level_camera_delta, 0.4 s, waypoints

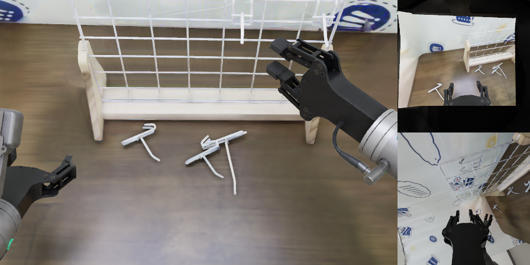R 93 655 387, -69 16 71, -5 96 -26, 30. L -216 834 336, 14 62 77, 99 -3 -15, 72. Camera 1015, 0 91 41, 100 0 0

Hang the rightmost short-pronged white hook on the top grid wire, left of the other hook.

done
